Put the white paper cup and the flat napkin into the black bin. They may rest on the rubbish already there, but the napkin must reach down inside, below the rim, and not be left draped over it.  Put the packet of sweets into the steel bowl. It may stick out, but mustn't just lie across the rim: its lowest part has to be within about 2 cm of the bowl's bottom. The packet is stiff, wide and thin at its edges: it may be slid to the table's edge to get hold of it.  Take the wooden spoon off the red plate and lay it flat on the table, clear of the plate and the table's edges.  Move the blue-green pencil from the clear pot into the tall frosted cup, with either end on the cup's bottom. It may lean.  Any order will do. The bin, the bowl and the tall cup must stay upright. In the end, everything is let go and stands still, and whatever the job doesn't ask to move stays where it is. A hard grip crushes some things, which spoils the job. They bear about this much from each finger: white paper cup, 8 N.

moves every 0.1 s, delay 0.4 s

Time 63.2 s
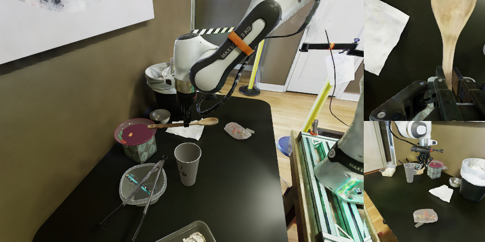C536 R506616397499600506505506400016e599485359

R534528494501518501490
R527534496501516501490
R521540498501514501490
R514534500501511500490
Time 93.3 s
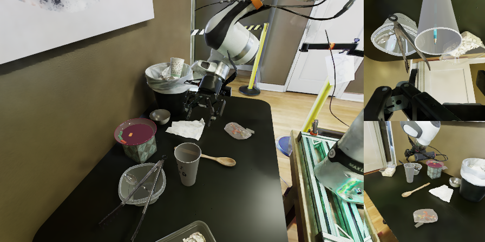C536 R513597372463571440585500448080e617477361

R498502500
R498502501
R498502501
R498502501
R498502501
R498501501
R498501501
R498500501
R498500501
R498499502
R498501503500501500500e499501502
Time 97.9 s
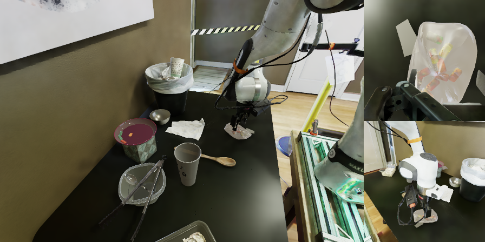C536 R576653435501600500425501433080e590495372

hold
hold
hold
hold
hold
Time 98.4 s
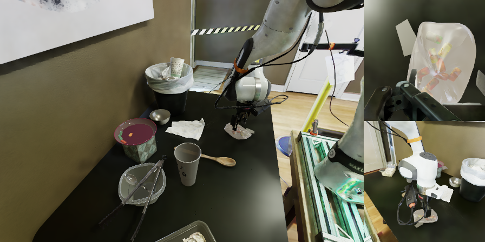C536 R576652435500600500425500434080e590494372

R500506500
R501513500
R501520501499500499500
R503525502
R503527505
R501527507
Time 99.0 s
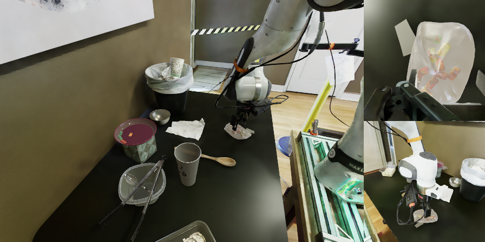C536 R576652435499600500425500434080e590494372

R499524508
R498522509
R498518508
R498515508
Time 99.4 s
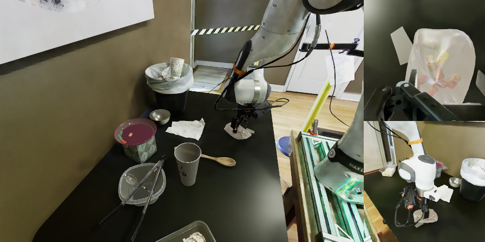C536 R577656433499600499424499435080e589496374

R498512508
R498512507
R497511507
R497512507
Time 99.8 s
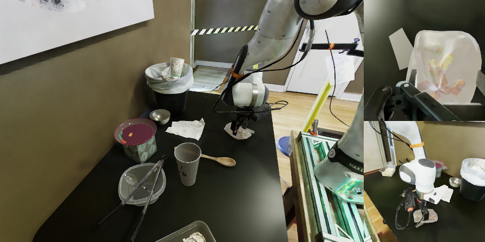C536 R577660433500600499424499435080e588499376

R498512507
R498513507
R500513517501495500500
R502512527501491500500
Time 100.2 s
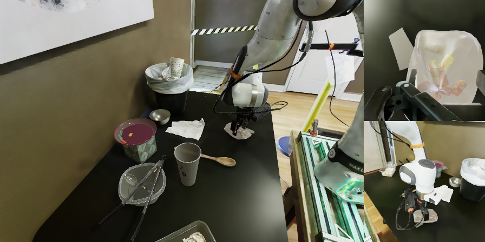C536 R577660434500600499424499435080e587499376

R503512536501488500500
R504513540500487499500
R505514541499486499500
R505515540499485498500
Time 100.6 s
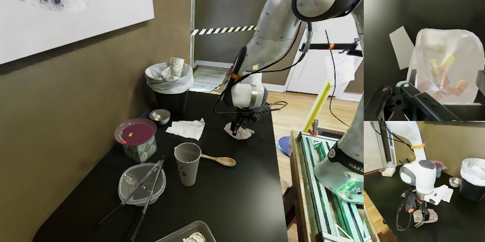C536 R577661435500600500425500434080e587500377

R507516540498484498500
R507516539498484498500
R508517539498484498500
R508516540498484497500
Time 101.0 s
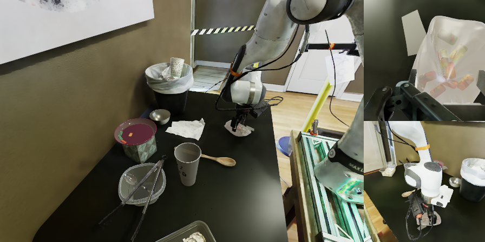C536 R578661445499600502432500427080e588502382

R509517540498484497500
R509517540498484497500
R509518539498484497500
R510518539498484497500
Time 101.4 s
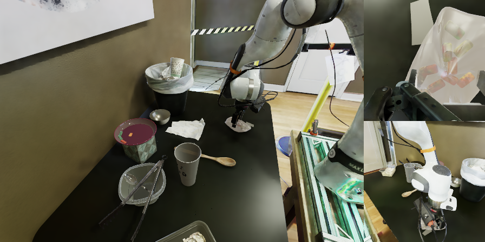C536 R579661455498600503442501418080e589505387

R510518539498484497500
R510518539497483496500
R510518539497483496500
R510519540498484496500
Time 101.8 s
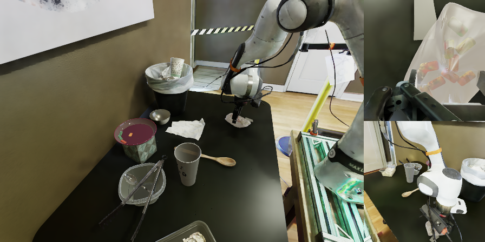C536 R580661466498600503454502411080e590508391

R510520540498484497500
R511520539498484497500
R511521539498483496500
R511521539498483496500
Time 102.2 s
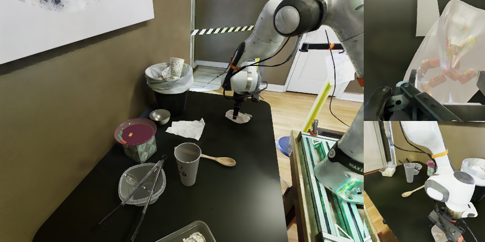C536 R582661476498600503466502406080e592511396

R510521538497484496500
R509521538497484496500
R510521538497484497500
R510521539498483497500
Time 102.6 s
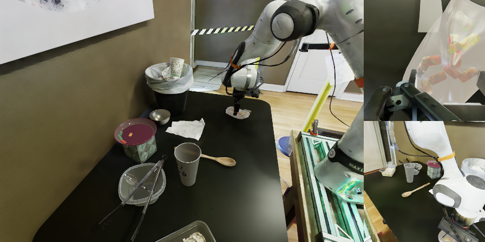C536 R584661486498600504479503402080e594515401

R510522538498483497500
R508522538498483497500
R507522537497484497500
R507523537497484497500
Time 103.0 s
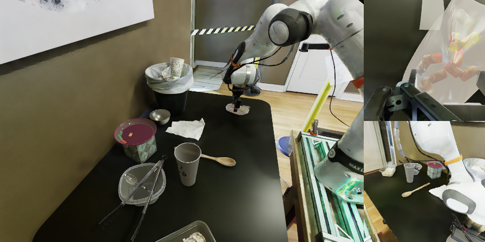C536 R585661497498600504492503400080e596520406

R507523538498484497500
R507524538498484497500
R507524537498484497500
R507524537498484497500
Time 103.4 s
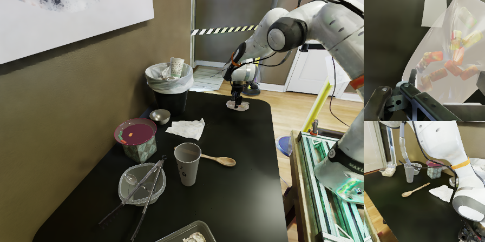C536 R588661507499600504506504400080e598526410

R507524536498484497500
R506524534497485498500
R505525527497487498500
R504525523498489498500
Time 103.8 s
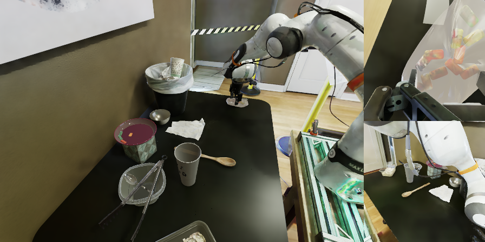C536 R589661518499600504519504402080e602533415

R504525519498490498500
R504524515498491497500
R504525512498492497500
R504524510498492497500
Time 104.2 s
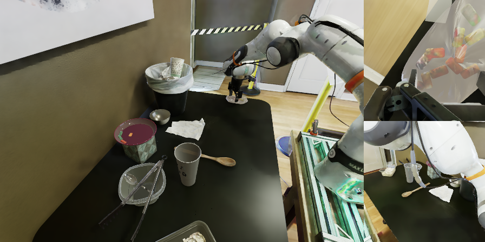C536 R591661527499600504530504405080e606541419

R504524509498493498500
R504523507498494498500
R504523506498494498500
R504523504498494498500
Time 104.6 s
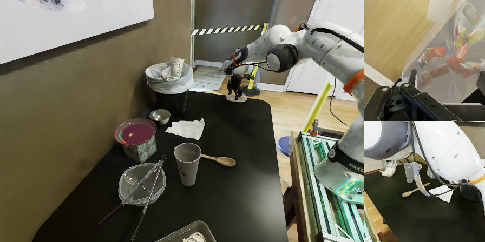C536 R591661532499600504535504406080e608547421

R504523502498495498500
R504522499498496498500
R504522498498497498500
R504522496498497498500
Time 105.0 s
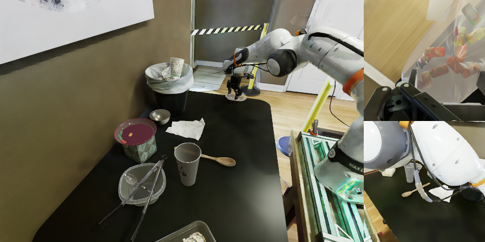C536 R591661535499600504538504408080e610552422

R500500500500500500500
hold
hold
R501504497
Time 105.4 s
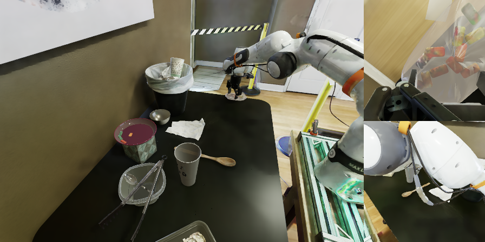C536 R591661536499600504540504408080e611554422

R501507496
R501508495
R502507496
R502505498
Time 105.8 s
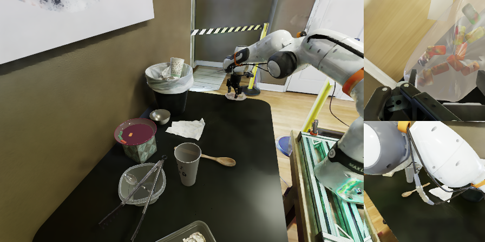C536 R591659537498600505539506408080e612554422

R501503500
R501502501
hold
hold
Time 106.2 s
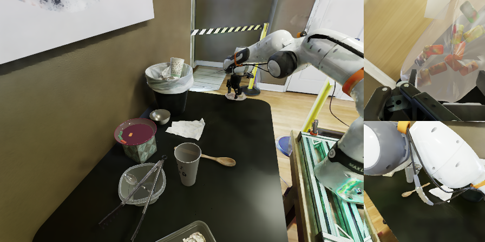C536 R591660536498600504539505408080e612554422

hold
hold
hold
hold
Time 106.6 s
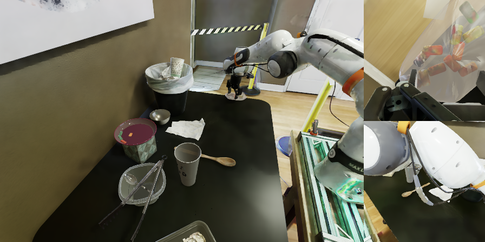C536 R591661536498600504540504408080e612554422

hold
R500486501
R500472501
R508459502500506500500
R516449501500513500500
R527450498498520501500
R532455492497524501500
R534460489496526502500
R533464488496527503500
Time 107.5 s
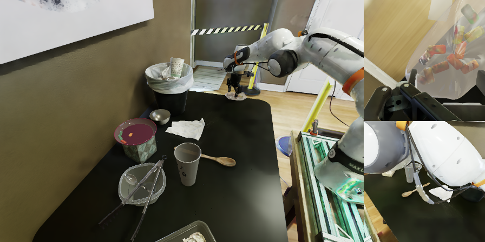C536 R591656539498600506537506407080e612552422

R527468487496524504500
R522471487496521504500
R515476487496516504478
R510480487496513504478
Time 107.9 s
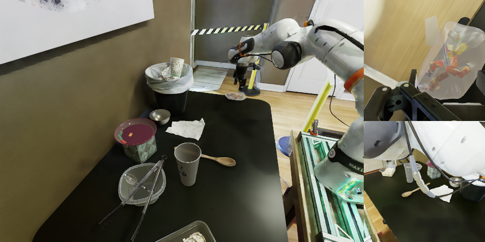C536 R601644542501600508515508401080e614544422

R506484487497510504481
R504487488497508503490
R501489488497505503500
R499490488497503503500
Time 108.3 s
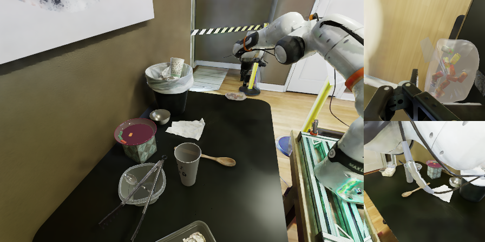C536 R608638542501600507496507400073e615540422

R498490488497502503500
R498490488497502503500
R498490488497502503500
R499491489498501502500
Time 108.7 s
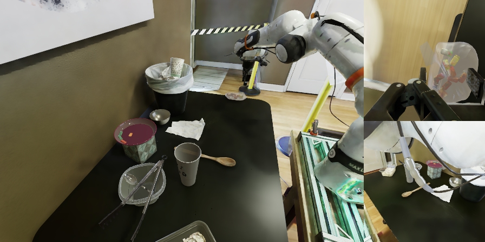C536 R610637542501600507490507401058e616538422

R500494491
R500499493
R500502495
R501503498
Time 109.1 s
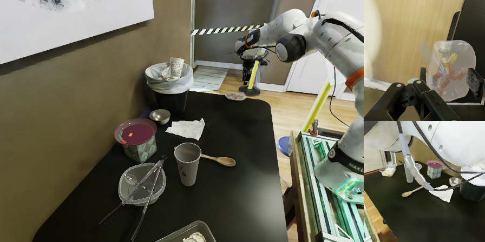C536 R610635541500600506488506401058e616537422

R501503501
R501501503
R500500504
R500500505
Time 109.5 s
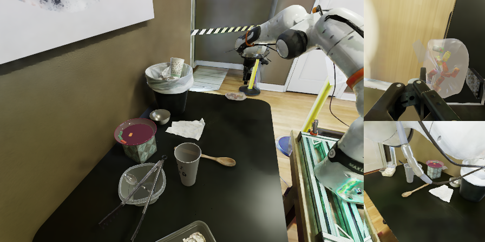C536 R609634539499600504487504401058e615534421

R500500504
R500500504
R500500504
R500500504
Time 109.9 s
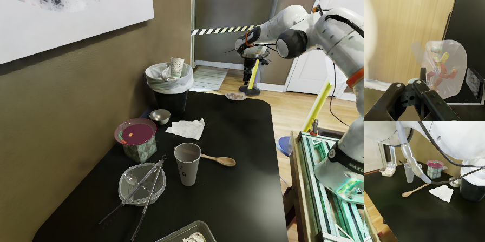C536 R610634538499600504488503401058e615534421

R500501503
R500501503
R500501502
R499501502
R499501502
R499501502
